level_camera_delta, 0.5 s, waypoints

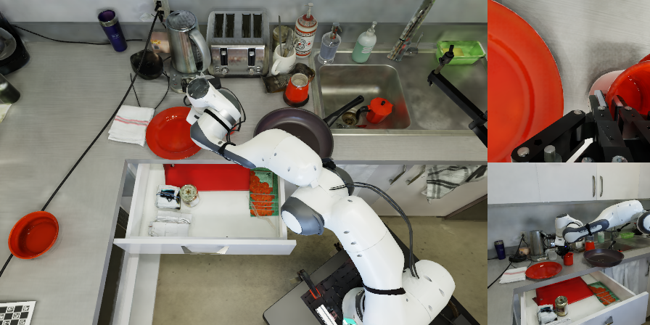R -113 1039 724, 7 94 33, 98 -12 15, 8. Camera 1286, 0 89 45, 100 0 0

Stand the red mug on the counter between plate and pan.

R500501502502501501492
